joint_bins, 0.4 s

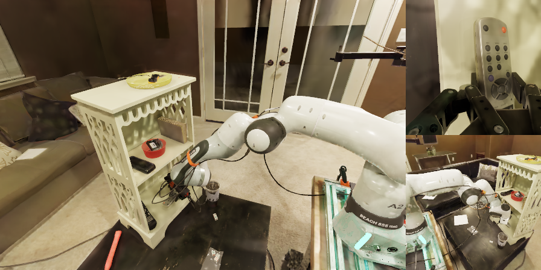R joints -9 85 9 -64 37 170 53, 757 -39 124, 41 20 -89, 91 -18 38, 45. Camera 254 561 963, 39 -76 -51, -90 -44 -3

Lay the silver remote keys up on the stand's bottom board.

133 139 121 146 125 119 138 35
